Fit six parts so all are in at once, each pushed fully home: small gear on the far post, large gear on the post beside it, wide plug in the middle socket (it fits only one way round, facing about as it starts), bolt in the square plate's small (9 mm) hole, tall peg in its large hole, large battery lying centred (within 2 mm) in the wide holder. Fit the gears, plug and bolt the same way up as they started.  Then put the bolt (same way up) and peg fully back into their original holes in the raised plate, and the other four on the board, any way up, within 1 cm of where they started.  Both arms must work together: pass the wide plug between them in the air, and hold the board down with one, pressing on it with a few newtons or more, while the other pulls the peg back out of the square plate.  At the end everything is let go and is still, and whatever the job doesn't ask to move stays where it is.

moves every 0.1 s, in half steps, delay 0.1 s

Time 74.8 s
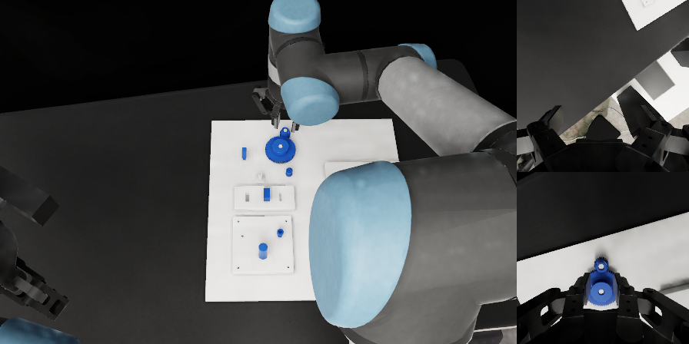C561 R515711392500600500596500474028 L434649293502600501586499449085

R484498398500494500500
R480500351500490500500
R481504321500490500500
R489508310500488500500
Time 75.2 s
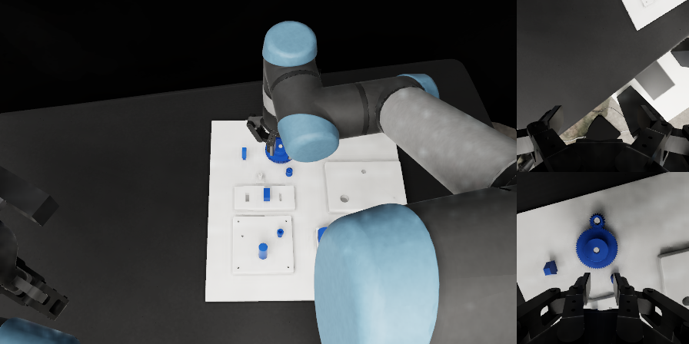C561 R511711368500600500598500479028 L434649293502600501586499449085

R495512319500490500500
R500514350500492500500
R502512401
R501508456
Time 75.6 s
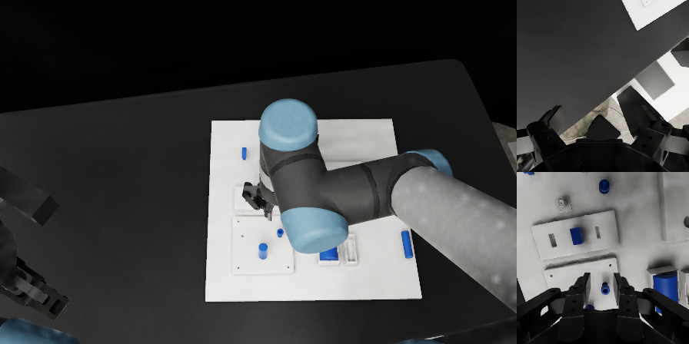C561 R511713340500600500599500484028 L434649293502600501586499449085

R500504488
hold
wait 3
R500510498
R503516496
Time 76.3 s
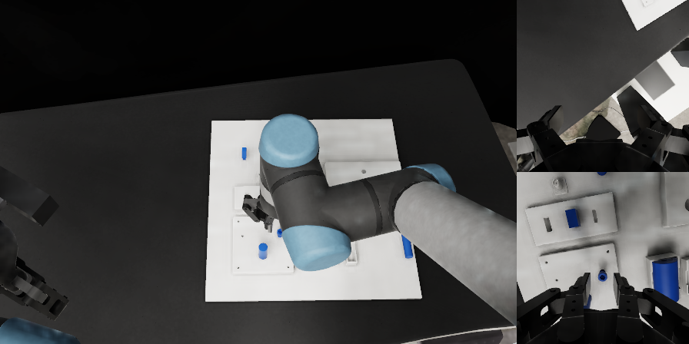C561 R511713338500600500599500484028 L434649293502600501586499449085

R502520498
R500520498
R500518500
R500516498
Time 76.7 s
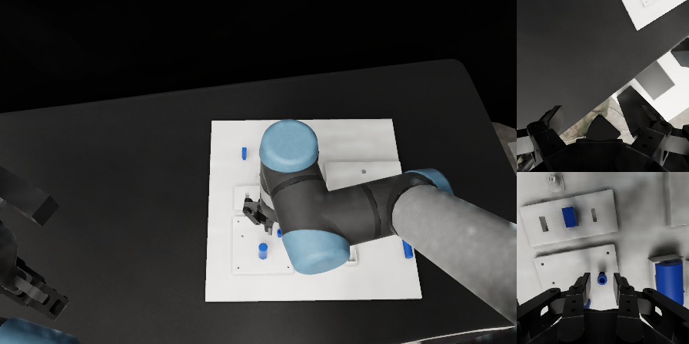C561 R511717338500600500599500484028 L434649293502600501586499449085

R502510500
R502508498
R500504498
hold
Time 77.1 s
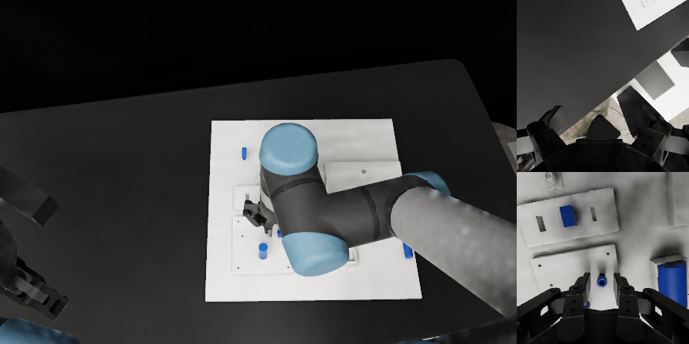C561 R511718338500600500599500484028 L434649293502600501586499449085

hold
hold
R502500500500500500472
R502496500500498500472
R500496502500500500473
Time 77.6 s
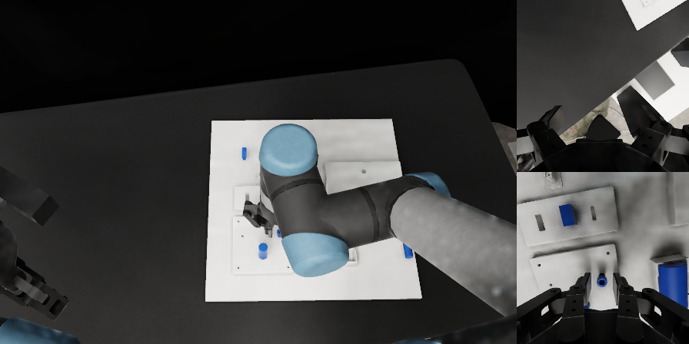C561 R511718338500600500599500484012 L434649293502600501586499449085

R500494502500500500488
R500496502500500500489
R500496502500500500489
R498494502500500500489
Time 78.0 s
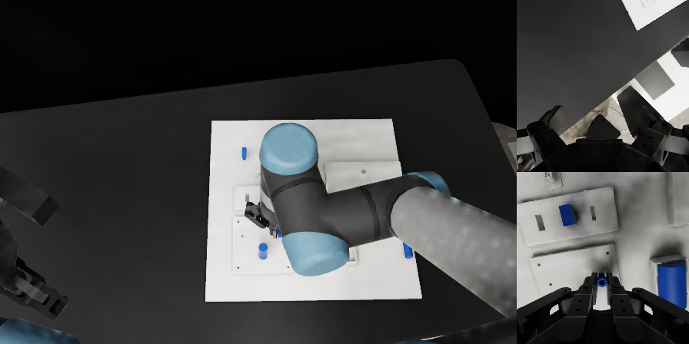C561 R511718338500600500599500484011 L434649293502600501586499449085

R497490504
R500488502
R500484502
R500480502
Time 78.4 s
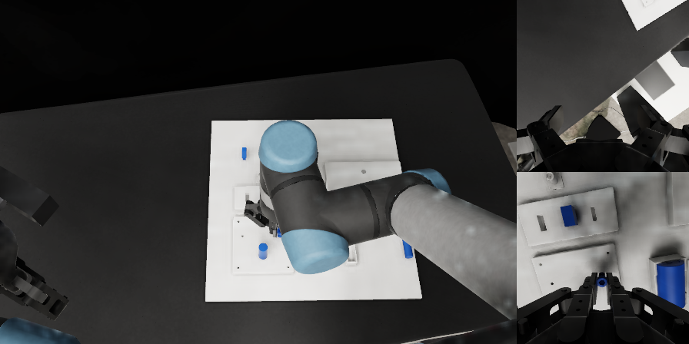C561 R511716338500600499599499484011 L434649293502600501586499449085

R500478502
R505466507
R510456512
R508466511
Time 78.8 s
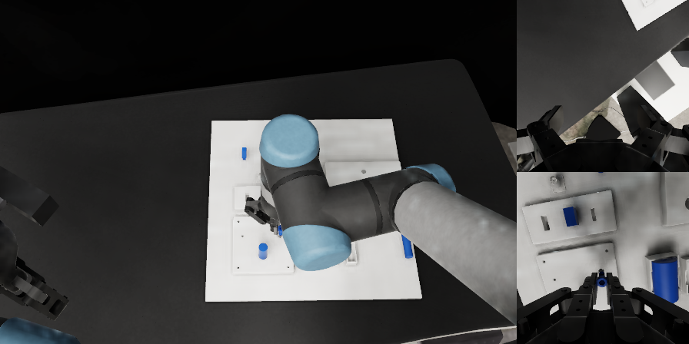C561 R512711339501600499599499484011 L434649293502600501586499449085

R505484507
R500496502
R500496502
hold
R500496502
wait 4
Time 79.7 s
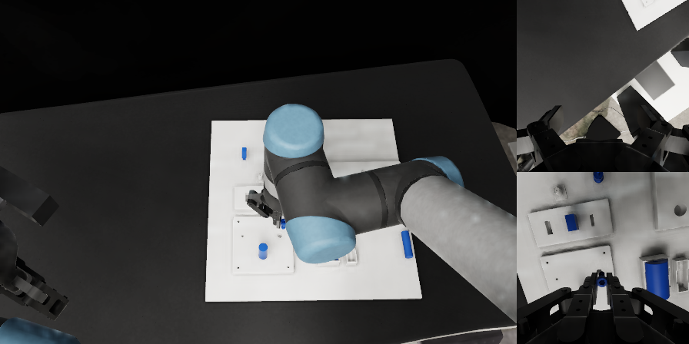C561 R512709340500600500599500484011 L434649293502600501586499449085

R520500524500504500490
R571504576500516500490
R640510634500528500490
R695518660500536500490
R706520641500536500490
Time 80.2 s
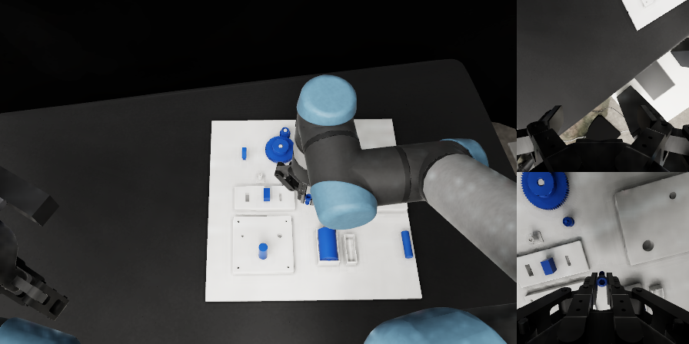C561 R534710360500600500595500470011 L434649293502600501586499449085

R657518593500526500490
R576510541498512500490
R519506509
R498504498
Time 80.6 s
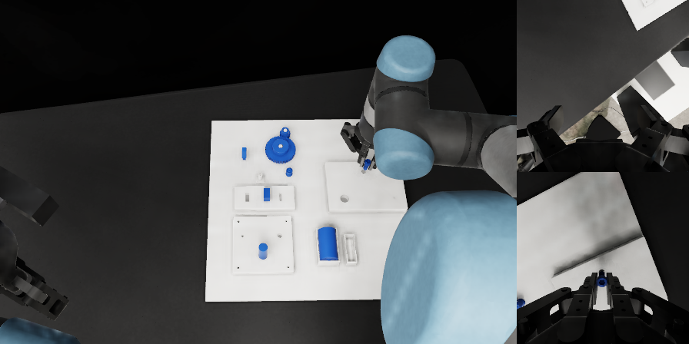C561 R553712372501600500591499459011 L434649293502600501586499449085

R500506498
R500506498
R500504498
hold
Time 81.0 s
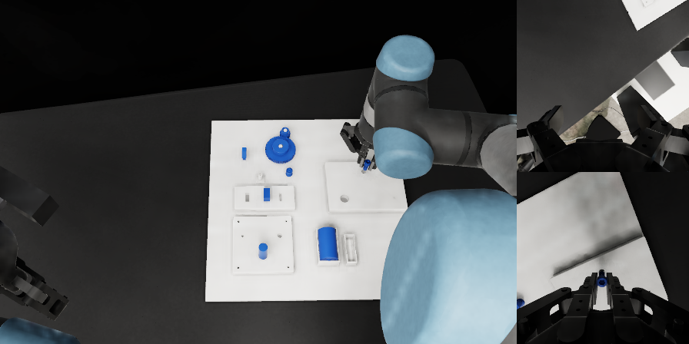C561 R553712371501600500591499459011 L434649293502600501586499449085

hold
R500504500
R498506498
R498506498
R498506498
R500504500
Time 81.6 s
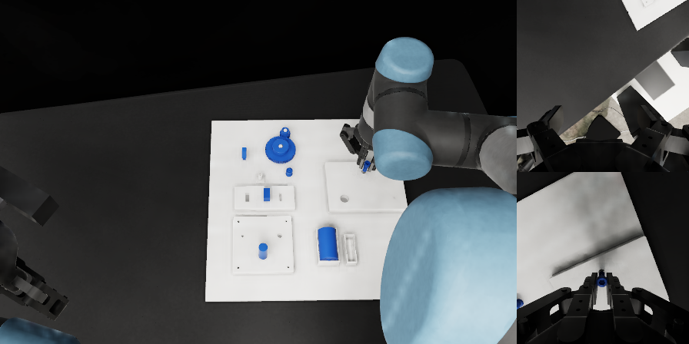C561 R553713371501600500591499459011 L434649293502600501586499449085

R500506500
R500506500
R500504500
R500504498
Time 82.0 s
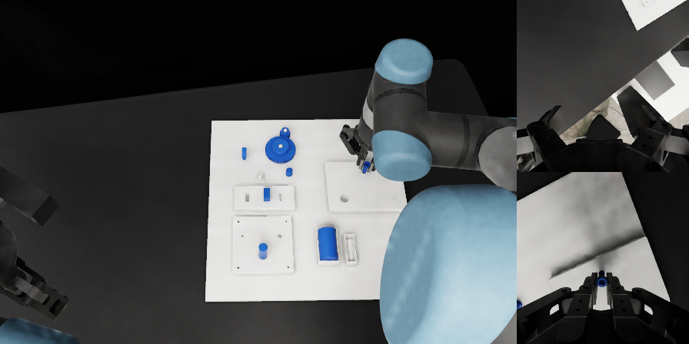C561 R553714371501600500591499459011 L434649293502600501586499449085

hold
R500504498
R500504500
R500504500
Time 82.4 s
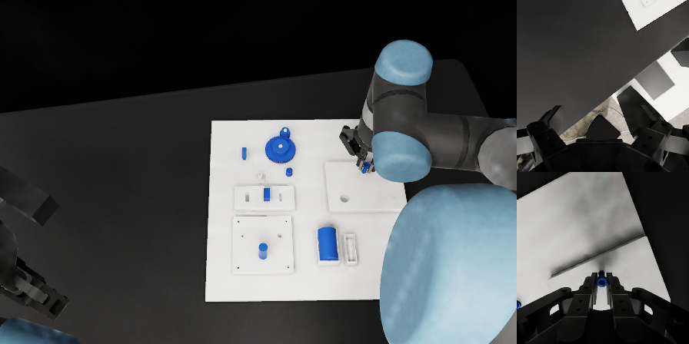C561 R553714371501600500591499459011 L434649293502600501586499449085

hold
R500504500
R500504500
R500504500
R500504500
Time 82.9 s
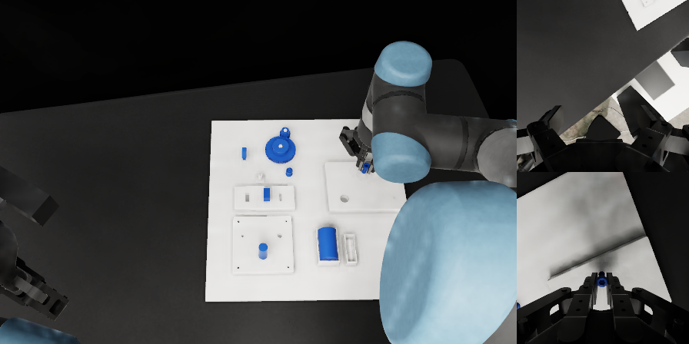C561 R553715371501600500591499459011 L434649293502600501586499449085

R500506500
R500506500
R500506500
R500506500
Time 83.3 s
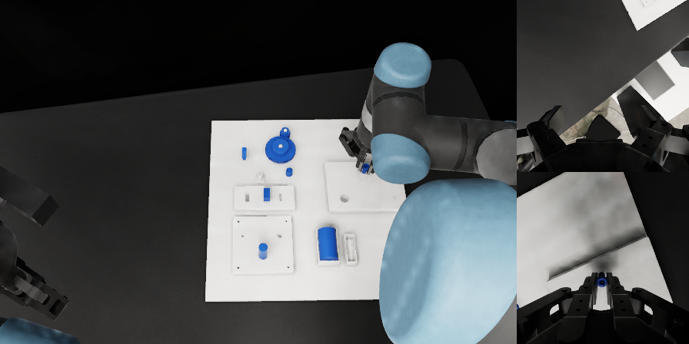C561 R553716371501600500591499459011 L434649293502600501586499449085

R500506498
hold
R500504500
R500504500
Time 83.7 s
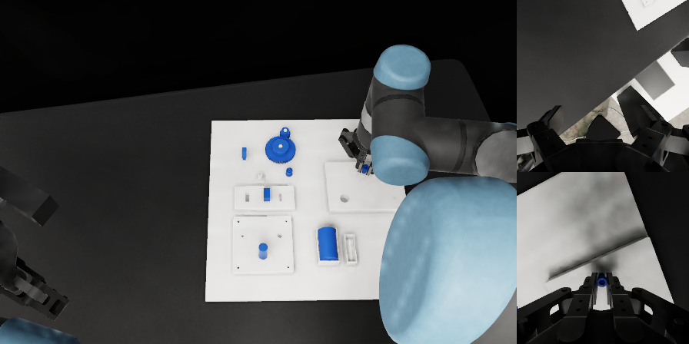C561 R553717371501600500591499459011 L434649293502600501586499449085

R500504500
hold
R500502500
R500502500
R500504500
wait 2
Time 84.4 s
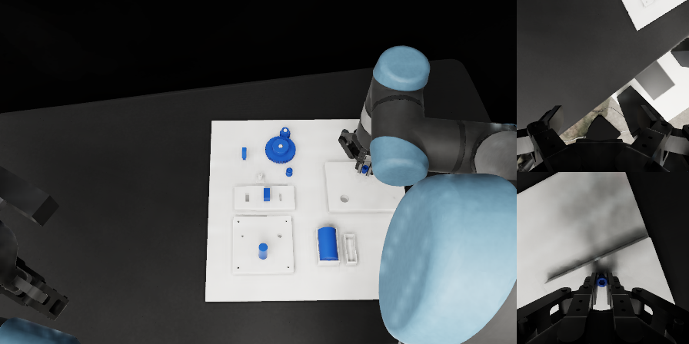C561 R553717371501600500591499459011 L434649293502600501586499449085

R500502500
R500504500
hold
hold
R500500500
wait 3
R500500500500500500514
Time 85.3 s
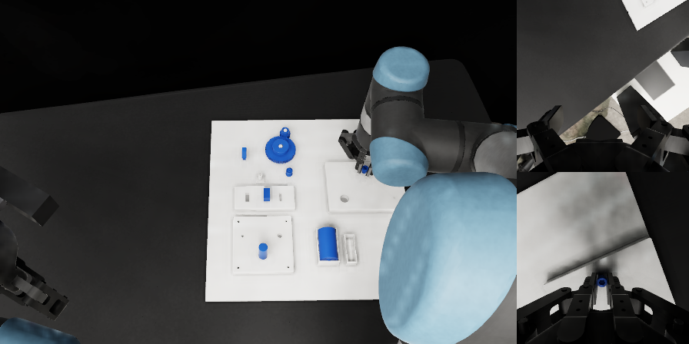C561 R553718371501600500591499459011 L434649293502600501586499449085

R500500500500500500514
R500496500500500500514
R500492500500500500506
R500478500
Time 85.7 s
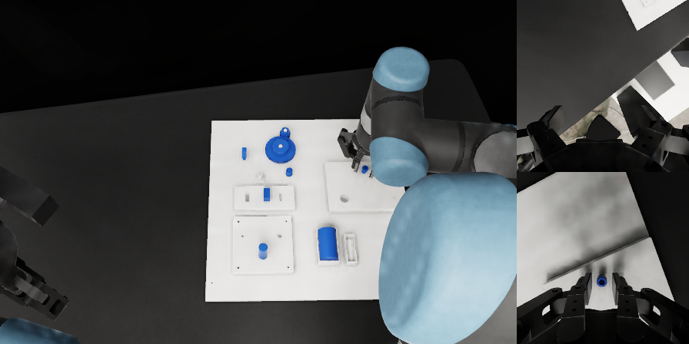C561 R553718371500600499591499459025 L434649293502600501586499449085

R500464502
R500450512502500500540
R499446520502500500540
R499462518502500500539
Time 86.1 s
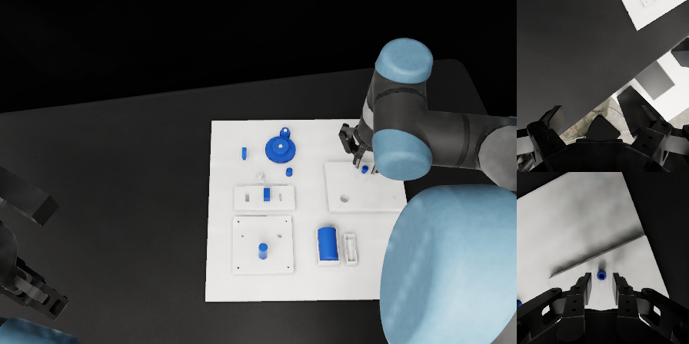C561 R553711372500600499591499459038 L434649293502600501586499449085

R498480510502500500527
R499492504502500500515
R499492504
R500494502
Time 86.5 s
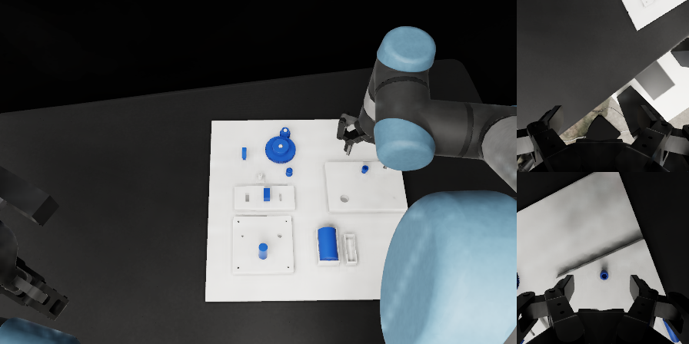C561 R553709373500600499591499459065 L434649293502600501586499449085

hold
hold
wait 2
R500512526500494500500
R497546579500482500500
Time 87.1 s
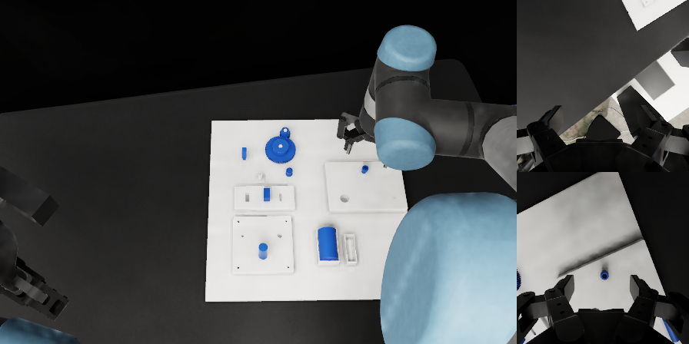C561 R553709374500600500592500460065 L434649293502600501586499449085

R492580622500472500500
R492582610500474500500
R495550556500486500500
R498518514
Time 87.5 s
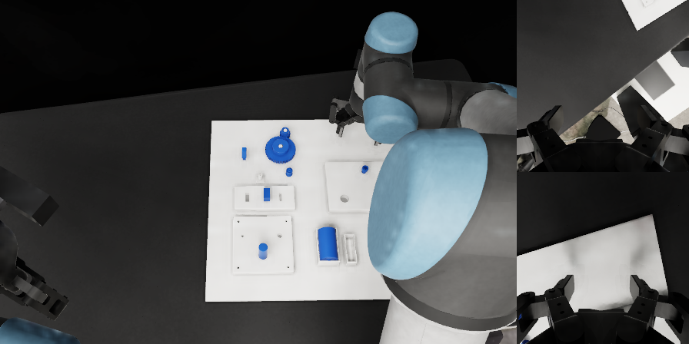C561 R552721392500600500596500474065 L434649293502600501586499449085

R498506498
R498504498
R498506498
R498504498
R498504498
hold
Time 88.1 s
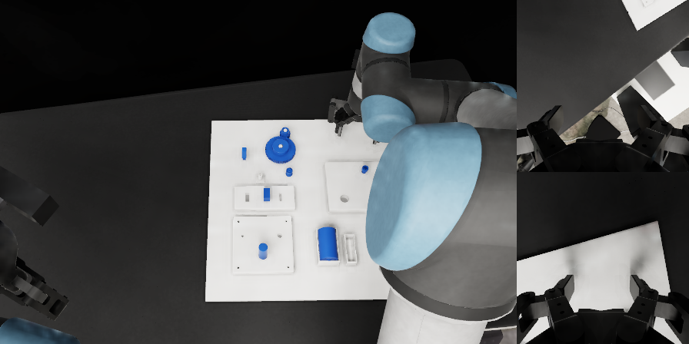C561 R552721392500600500596500474065 L434649293502600501586499449085

hold
R500504500
R500506500
R500508500
R500506500
R500504500
R500504500
